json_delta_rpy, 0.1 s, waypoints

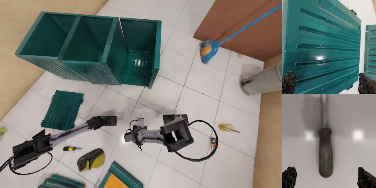R -69 1 109, 9 -2 -100, -8 -100 1, 69. L -86 817 128, 76 33 -56, 61 -6 79, 69. Camera 27 -14 892, 27 0 -96, -2 -100 -1

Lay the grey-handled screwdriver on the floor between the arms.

{"done": true}
